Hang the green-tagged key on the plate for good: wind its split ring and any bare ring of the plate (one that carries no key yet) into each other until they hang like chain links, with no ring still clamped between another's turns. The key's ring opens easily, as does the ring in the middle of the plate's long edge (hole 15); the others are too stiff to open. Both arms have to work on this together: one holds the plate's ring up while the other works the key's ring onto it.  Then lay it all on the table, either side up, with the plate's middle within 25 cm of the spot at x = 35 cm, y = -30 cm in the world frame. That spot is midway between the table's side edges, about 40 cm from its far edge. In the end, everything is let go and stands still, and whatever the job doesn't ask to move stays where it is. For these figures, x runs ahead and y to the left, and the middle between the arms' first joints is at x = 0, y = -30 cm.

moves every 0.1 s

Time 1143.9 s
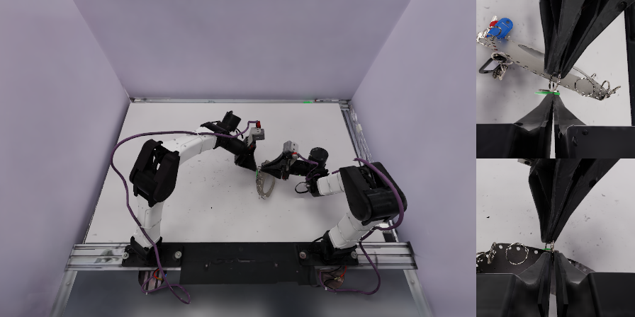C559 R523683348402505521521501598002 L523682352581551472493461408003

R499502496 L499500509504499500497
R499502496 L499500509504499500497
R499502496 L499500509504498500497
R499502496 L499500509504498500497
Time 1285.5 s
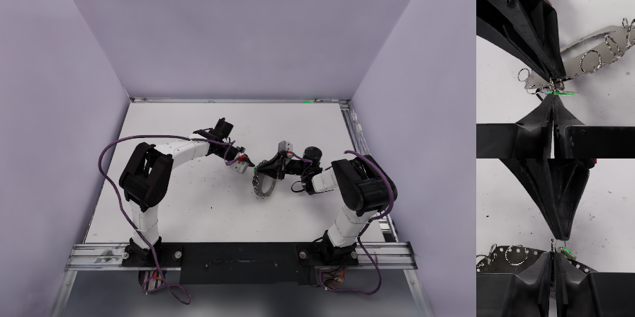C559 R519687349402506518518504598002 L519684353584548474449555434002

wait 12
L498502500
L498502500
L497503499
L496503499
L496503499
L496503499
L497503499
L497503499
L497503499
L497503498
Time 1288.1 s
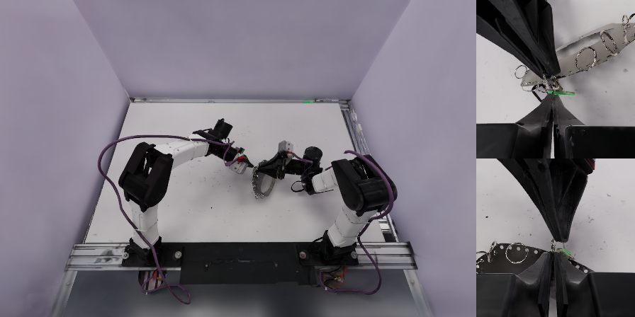C559 R519686349402505517517502598002 L518685353584548475449554433002

R500502499
R501502499
R501502499
R501502499
R500502499
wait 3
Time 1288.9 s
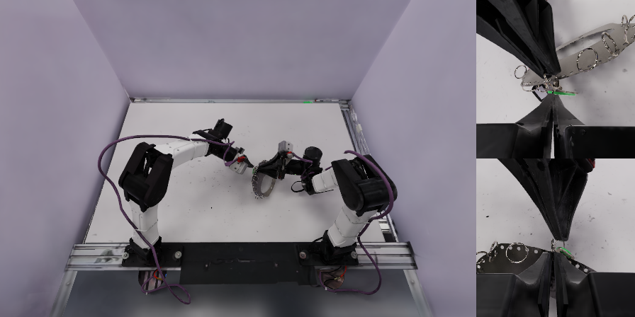C559 R519686349402505517517503598002 L518685353584548475449554433002

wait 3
L501498500
L501497500
L501497500
L501497500
L501497500
L501497500
L501497500
L501497500
L501497500
L501497500
L501497500
L501497500
L501497500
L500497500
L500498500
L500497500
L501496500
L501496500
L501496500
L500496500
L500496500
L500496501
L501496500
L501497500
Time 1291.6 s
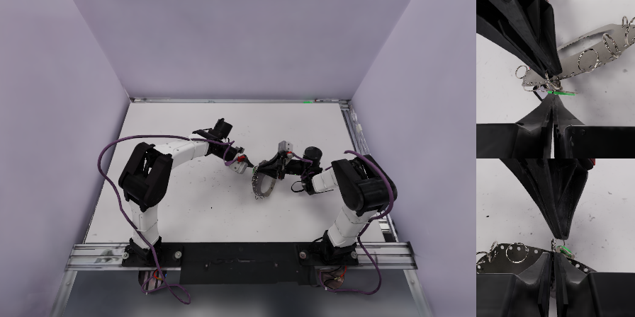C559 R519687349402505518518503598002 L518685353584548475449554433002

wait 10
L500502501
L500503501
L500503500
L500503500
L500503500
L500503500
L500503500
L501503500
L500503500
L500503500
L500504500
L500504500
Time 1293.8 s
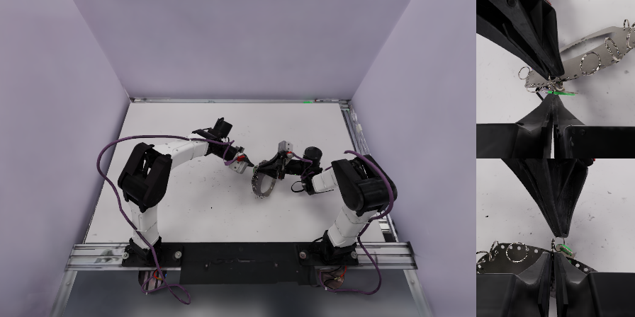C559 R519687349402505518518504598002 L518684353584548475449555434002

L500504500
L499504500
L499504500
L499506500
L499507500
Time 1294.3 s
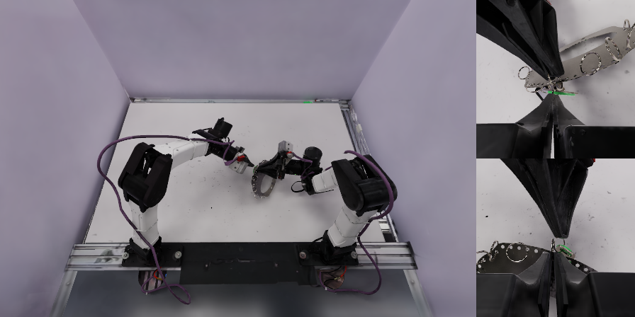C559 R519687349402506518518504598002 L518684353584548475449555434002

L499506500
L499504500
L499503499
L499503499
L499503499
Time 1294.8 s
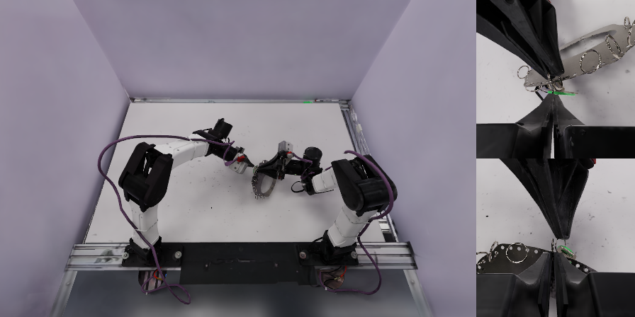C559 R519687349402506518518504598002 L518685353584548475449555434002

L498503499
L499502499
L499501500
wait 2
L498500498
L496500497
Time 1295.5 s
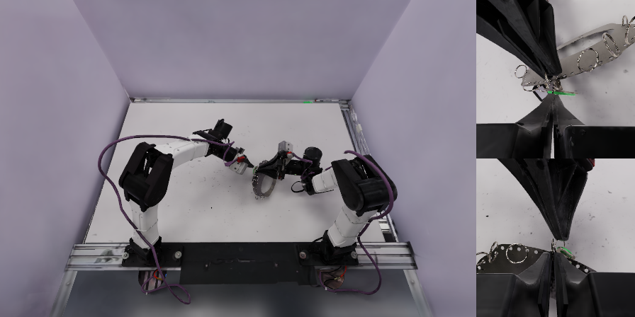C559 R519687349402506518518504598002 L518686353584548474449554433002

L497500497
L497498498
R500500502 L498497499
R500500502 L498497499
R500500502 L498497499
R500500502 L498497499
R500500502 L498497499
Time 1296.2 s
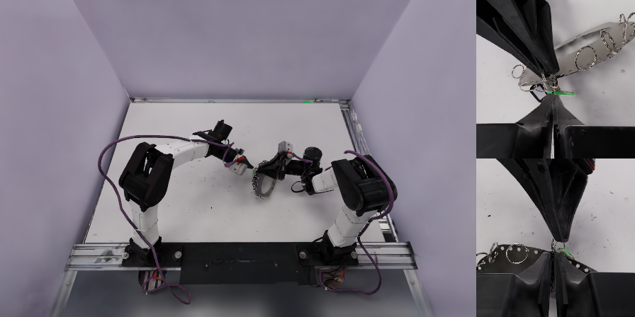C559 R519687349402505517517504598002 L518686352584548474449554433002

R500500502 L498497499
R500500502 L498496499
R501500502 L499496499
R500500502 L499496499
L499496499
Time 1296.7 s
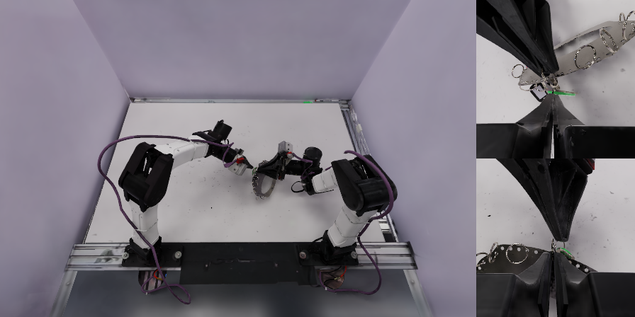C559 R519687349402505517517504598002 L518686352584548475449554433002

L499497499
R501500502 L500497499
R501500502 L500497499
L500498499
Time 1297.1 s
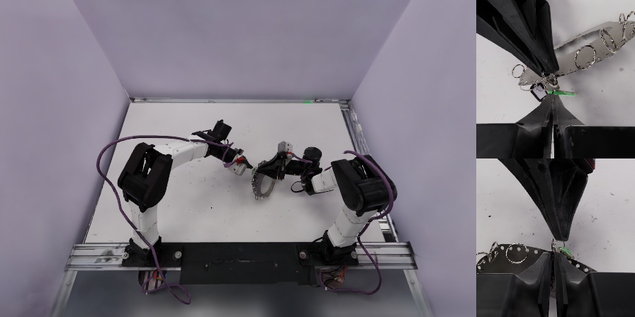C559 R519686348401505516516503599002 L517686352584549475449554433002

hold
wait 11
L501498499499496499498
L501498499497491499498
L501497499496487500498
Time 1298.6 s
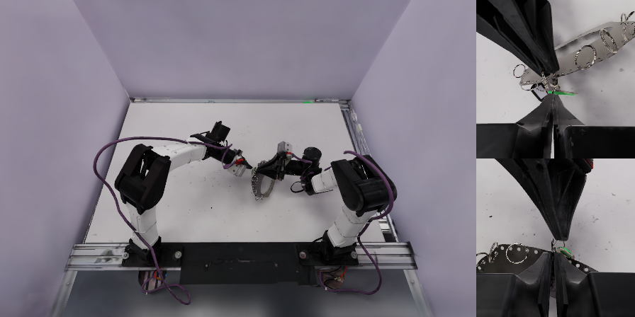C559 R518686348401505516516503599002 L516686352585548478452555432002

R501501502 L502495503495484500498
R502501503 L503495504494482500498
R502501503 L505496503494482499498
L509495507498486499498
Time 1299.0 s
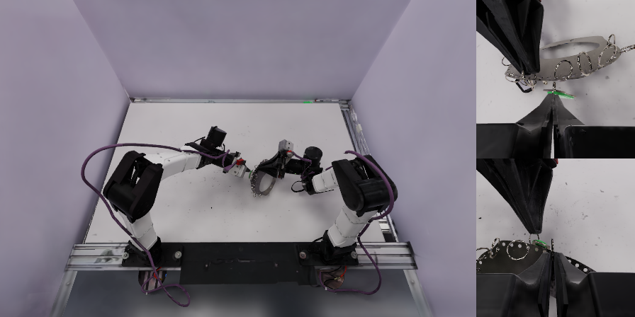C559 R520687351403506522522503597002 L515685348587547485460547421002

R496500491501494501499 L509496515502489499498
R495500489500493501499 L508497519504492499498
R496500490500494501499 L506499518505494500498
R497500491501495501499 L506501517506495500498
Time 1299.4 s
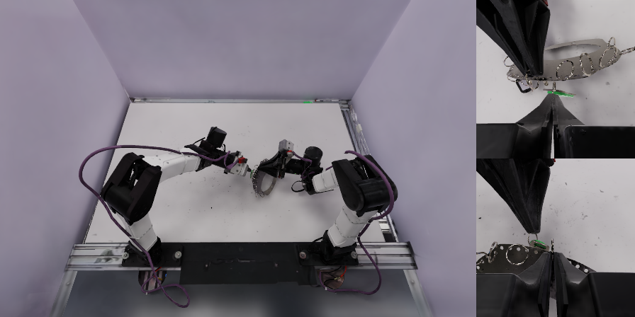C559 R520687351402506521522504598002 L516684349588546488464546419002

R498500493501496501499 L505501516506495500498
R498500495501497500499 L505501515506496500498
R499501497 L504502511504497500498
R499501498 L503503508503498500498
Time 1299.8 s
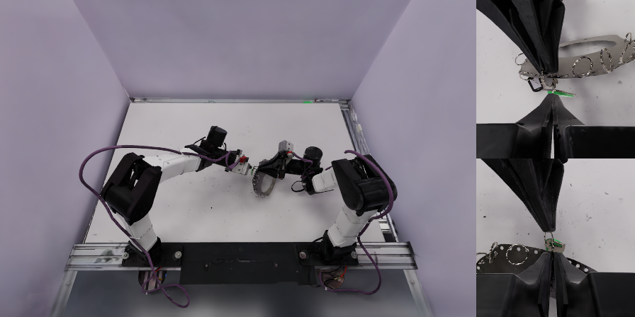C559 R520686350402505519519502598002 L517683351588547493467549419002

L502504505
L502503504
L501502504
L500500503
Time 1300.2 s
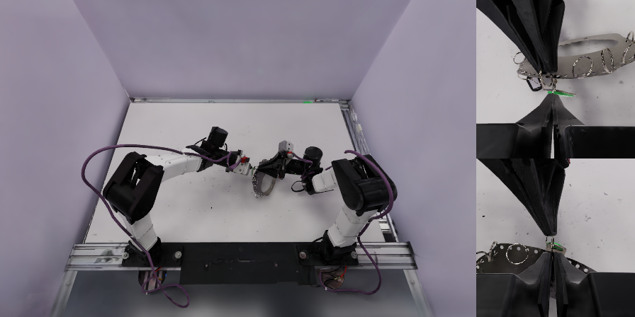C559 R520686350402505519519501598002 L517685352588547493467549419002

L500498503
L500498502
L500498502
L500498502
L500498502
L501498501
L501498501
L501498501
L500498501
L501498501
L501498501
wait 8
L498498501
L495498502
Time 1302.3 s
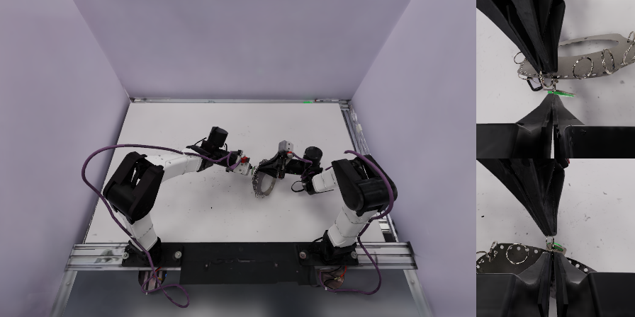C559 R520687350402505519519502598002 L517685352588547493467549419002

L495498504
L495498504
L496498507
L497498511
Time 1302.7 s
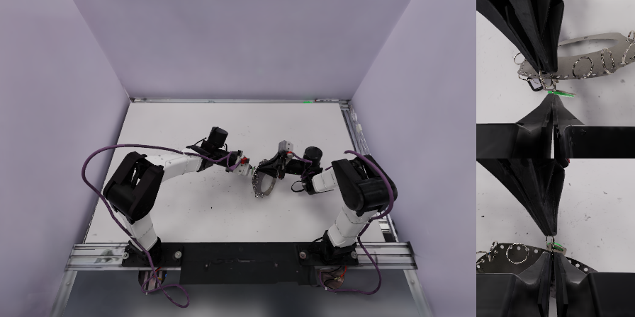C559 R520687350402506519519502598002 L517685352588547493466550420002

L497498511
L499496512
L500495513
L502494512
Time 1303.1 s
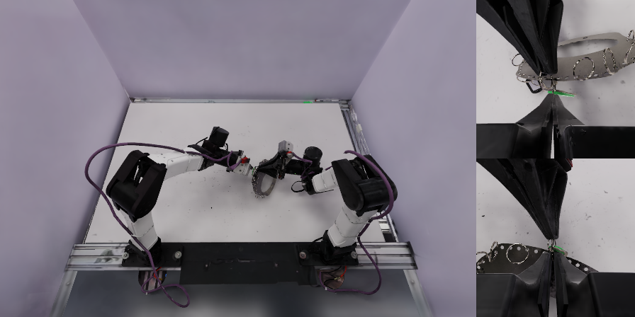C559 R520687350402506519519502598002 L518686352588547491465549420002

L504494511
L504493510
L505492509
L504492510
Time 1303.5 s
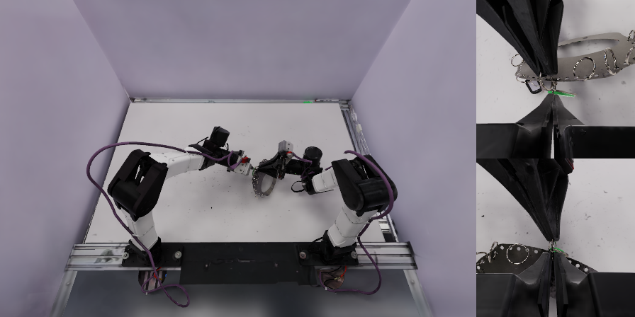C559 R520687350402506519520502598002 L518686352588547490465549420002

L504492510
L504492510
L503492510
L502492510501497500498
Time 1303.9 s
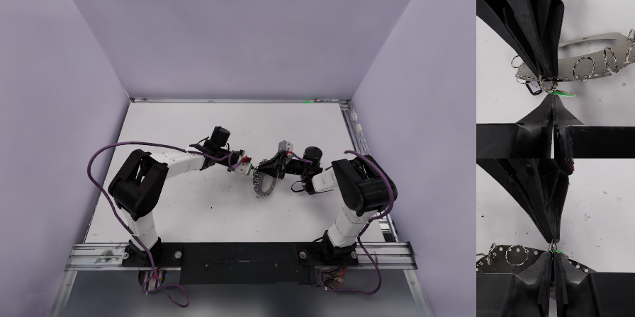C559 R520687350402506520520502598002 L519686352588547490465548420002

L502493509
L502493509
R500501498 L502494508502498499498
R500501497 L502495507503499499498
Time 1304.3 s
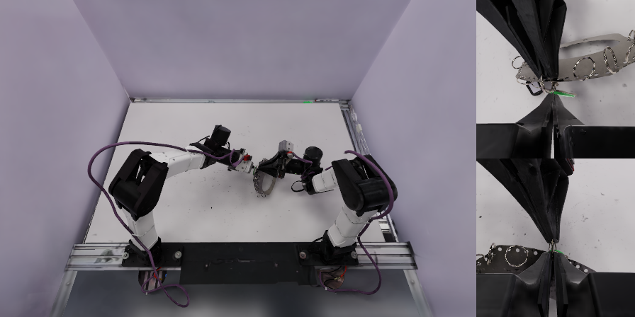C559 R520686351402505520520501598002 L519686353587548490466546418002

R500501497 L501495506503499499498
R500502497 L501495505503500499498
R500502496 L501495505503500499498
R500502496498498500499 L501495505503500499498
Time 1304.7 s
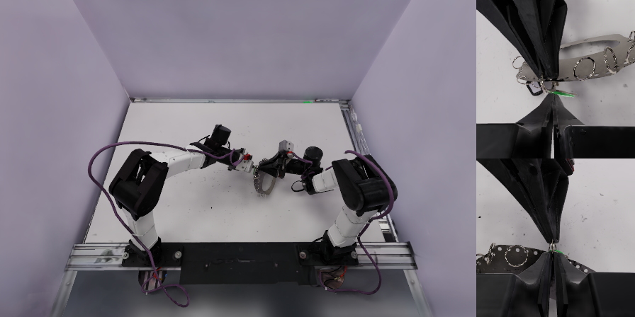C559 R520686351402505521521500598002 L519686353587548491466546418002

R500502496497498500499 L501496505503500498498
R499502496497498500499 L501496505504500498498
R499502496497498500499 L501496504504500498498
R499502496497498500499 L501496504503500498498
R499502496497498500499 L501496504503500499498
R499502496497498500499 L501496504503500499498
R499502496497498500499 L501496504503500499498
R499502496497498500499 L501496504503500499498
R499502496497498500499 L501496504503500499498
R499502496497498500499 L501496504503500499498
R499502496498498500499 L501496504503500499498
R499502496 L501496504503500499498
R499502496497498500499 L501496504503500499498
R499502496497498500499 L501496504503500499498
R499502496497498500499 L501496504503500499498
R499502496497498500499 L498496504503500499498
R499502496497498500499 L496496503503500499498
R499502496497498500499 L493495503503500499498
R499502496497498500499 L491495503503500499498
R499502496497498500499 L488495502503500499498
R499502496497498500499 L486495502
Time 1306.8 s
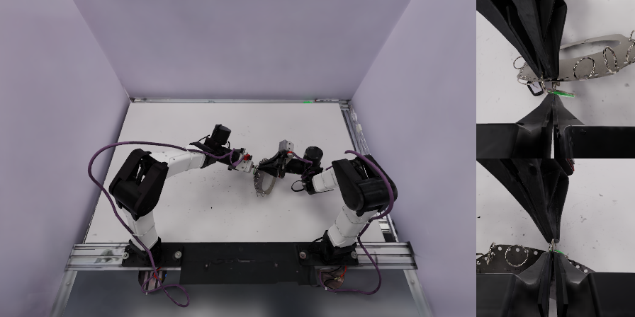C559 R520686351402505521521500598002 L519685353587548491465548419002

R499502496497498500499 L486495501
R499502495498498500499 L486495501
R500502495497498500499 L487496500
R500503495497498500499 L487496500
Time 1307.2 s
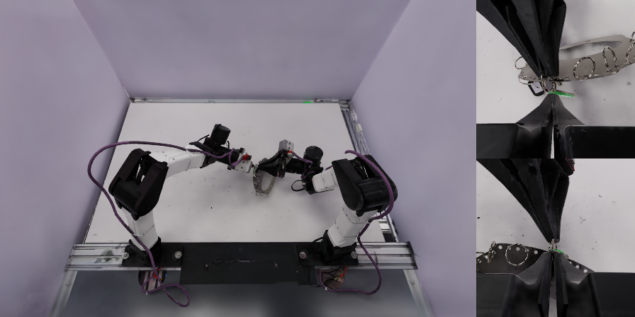C559 R520686352402505521521499598002 L519685354588547491465549420002

R500503495497498500499 L487496500
R500503495 L487496500
R500503496 L488496500
R500503496 L491497500
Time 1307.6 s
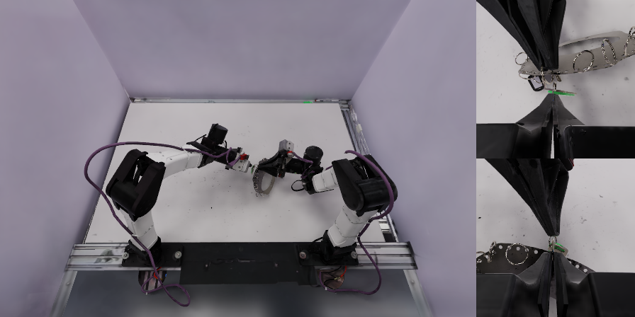C559 R519686349402505517517503598002 L516683356588547494468552421002

R500503496 L495498500
R502498509503505500499 L502509484493503502498
R505494523508511500499 L506524473486505504498
R506494525509512500499 L505528472485505505498
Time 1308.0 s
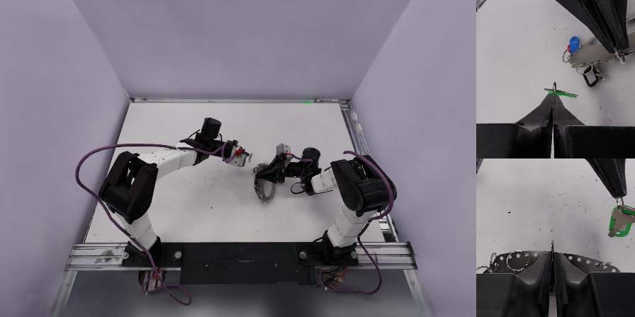C559 R518688343400506508508510599002 L515677361590543502472561426002

R505494524509511500499 L503527474485504505498
R504495521508510500499 L498526479485503505498
R503497518506509499499 L495522484487501504498
R503499514504507499499 L495515488490501503498
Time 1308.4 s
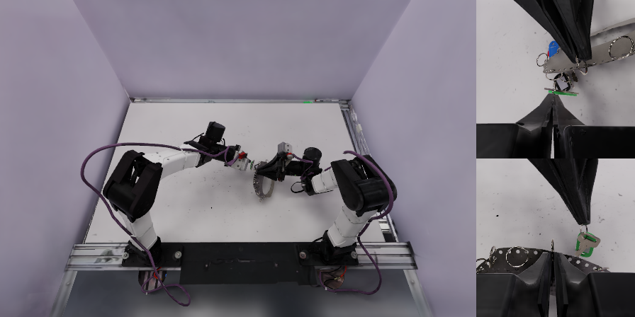C559 R519686347401505514514505599002 L516683356588547495468553421002

R502500510502505499499 L496507493494500502498
R501500506 L499500498
R500500503 L500498501
L500497502
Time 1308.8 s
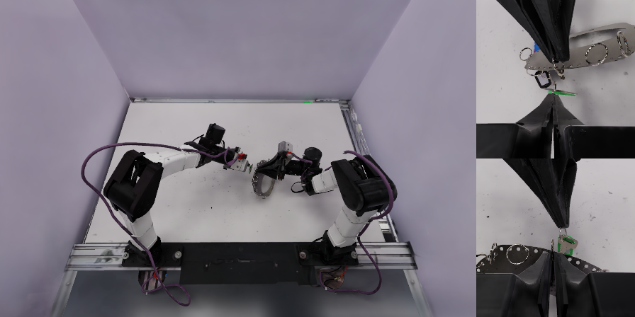C559 R519687349402505518518504598002 L515685355588548493467548419002

L501496503
L501496503
L501497502
L501497503
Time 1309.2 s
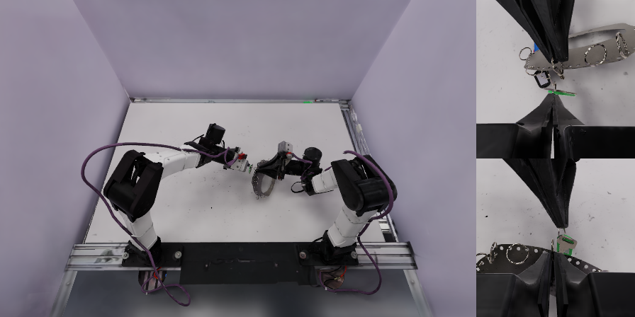C559 R519687349402505518518503598002 L515685355588548493467548419002

L501497502
L501497502
L501497502
L501497504
L501497505
L502497506
L502497507
L503497506
L502499505
L502500502
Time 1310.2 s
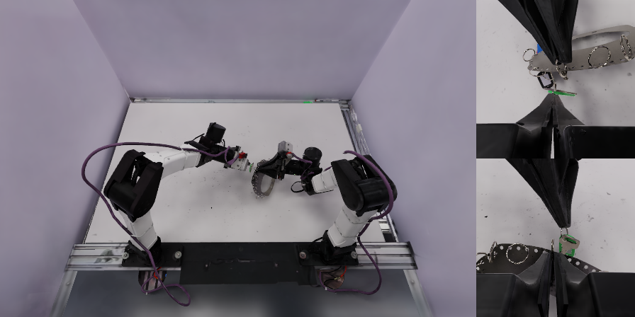C559 R519687349402505518518503598002 L515684355588547493467549419002

L502500502
L502500502
L501500502
L501500502
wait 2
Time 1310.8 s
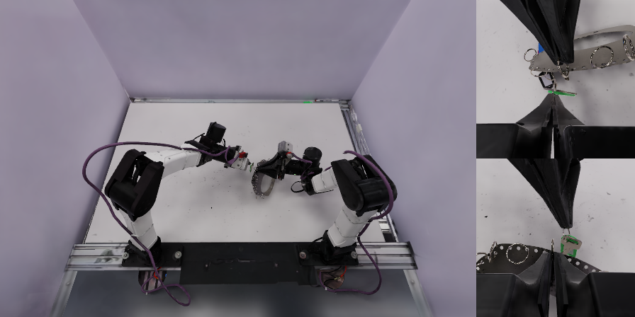C559 R519687349402505518518503598002 L516684356588547493467549419002

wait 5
L501501499
L503501498
L504502497
L505502497
L506503496
L507503496
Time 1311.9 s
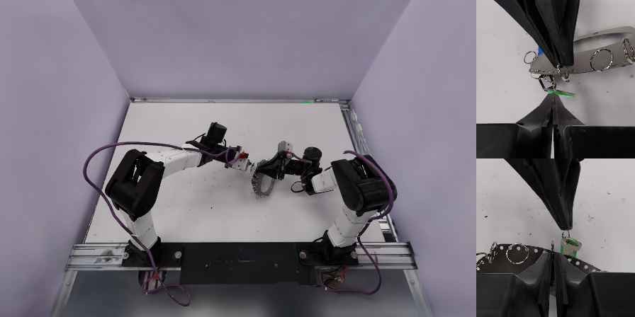C559 R519687349402505518518503598002 L517684355588547493467550420002

L505503497
L502504499
L500505500
L500505500
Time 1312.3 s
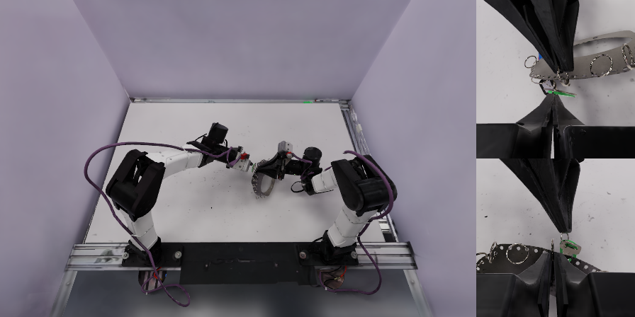C559 R519687349402505518518503598002 L518683355588547492466551421002

L500505500
L499505499
L499506499
L498506498
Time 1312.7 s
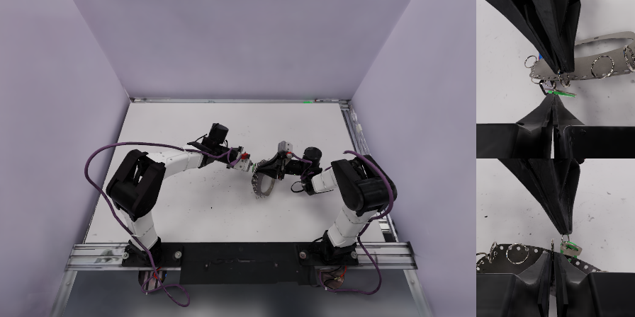C559 R519687349402505518518503598002 L518684355588547493467550420002

L498504499
hold
hold
hold
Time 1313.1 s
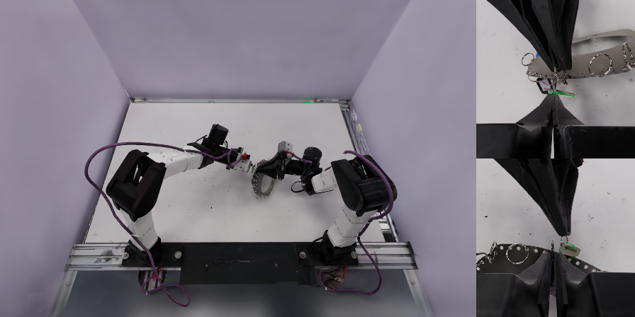C559 R519687349402505518518503598002 L518685355588547494468549419002

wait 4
L501499499
L502499498
L502498496
L503498496
L502497497
L502495499
